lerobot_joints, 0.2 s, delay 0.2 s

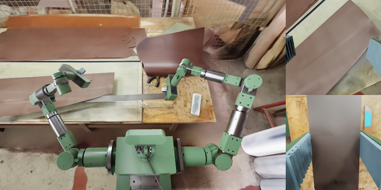R joints 32 71 -23 -90 125 71 -29, 422 -162 142, 0 16 -99, 100 -1 0, 48. L joints -18 56 -42 -110 -88 123 -31, 458 365 332, 56 -3 -83, -53 -78 -33, 86. Camera -118 14 1136, 48 -1 -88, -1 -100 0
{"right_j1.pos": 32.1, "right_j2.pos": 71.5, "right_j3.pos": -23.1, "right_j4.pos": -89.9, "right_j5.pos": 125.1, "right_j6.pos": 71.5, "right_j7.pos": -28.5, "right_grip.pos": 56, "left_j1.pos": -17.7, "left_j2.pos": 55.9, "left_j3.pos": -42.2, "left_j4.pos": -109.6, "left_j5.pos": -87.7, "left_j6.pos": 123.1, "left_j7.pos": -31.0, "left_grip.pos": 100}

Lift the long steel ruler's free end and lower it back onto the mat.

{"right_j1.pos": 30.5, "right_j2.pos": 71.5, "right_j3.pos": -24.1, "right_j4.pos": -90.6, "right_j5.pos": 123.7, "right_j6.pos": 69.3, "right_j7.pos": -28.3, "right_grip.pos": 35, "left_j1.pos": -17.7, "left_j2.pos": 55.9, "left_j3.pos": -42.2, "left_j4.pos": -109.6, "left_j5.pos": -87.7, "left_j6.pos": 123.1, "left_j7.pos": -31.0, "left_grip.pos": 100}
